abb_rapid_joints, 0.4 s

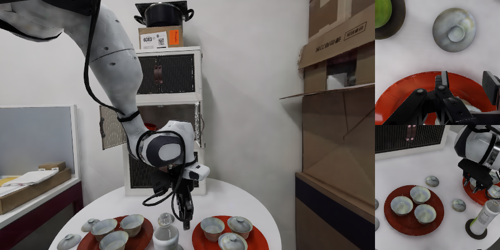R joints -3 25 -14 -131 14 157 22, 503 -166 98, 1 -1 -100, 78 63 0, 45. Camera 25 -382 459, 92 37 -6, 37 -93 -4
MoveAbsJ [-3.1,25.5,-13.9,-131.4,14.3,156.6,22.1], vmax, fine, tool0;
g_MoveTo 44.8;

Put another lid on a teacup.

MoveAbsJ [-0.4,26.1,-13.2,-136.9,19.0,161.7,28.2], vmax, fine, tool0;
g_MoveTo 44.7;
